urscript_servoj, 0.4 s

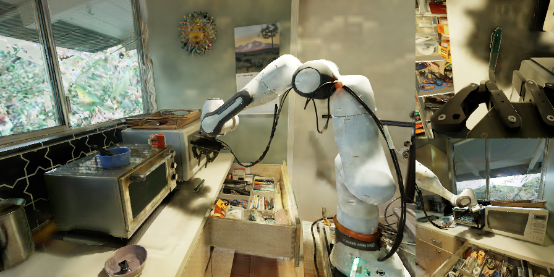R joints 5 10 -23 -116 5 142 61, 625 -200 135, 26 -10 -96, 96 15 25, 33. Camera 193 758 508, 37 -90 -22, -93 -37 -5
servoj([0.0880, 0.1663, -0.4093, -2.0187, 0.0809, 2.4768, 1.0579])
rq_move(159)

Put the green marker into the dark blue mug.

servoj([0.0299, 0.3821, -0.3820, -1.9109, 0.2494, 2.5123, 1.0329])
rq_move(158)
